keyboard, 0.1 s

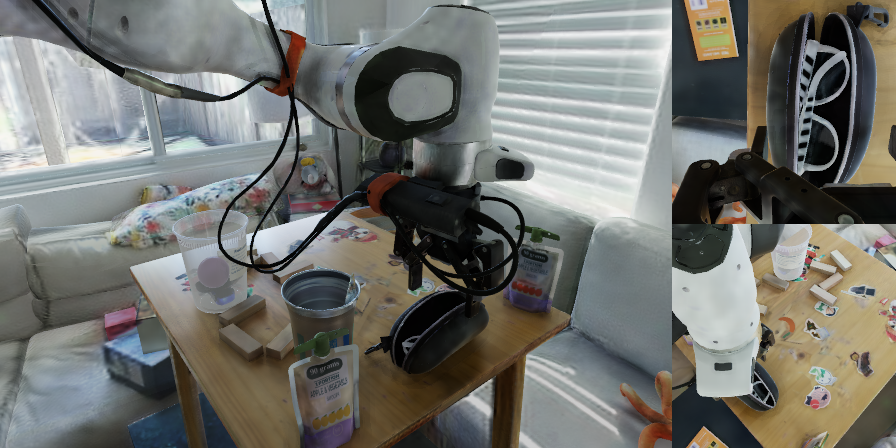R 129 321 503, 0 100 -2, -64 2 77, 88. Camera 398, -1 38 92, 100 3 0

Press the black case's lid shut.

> f4
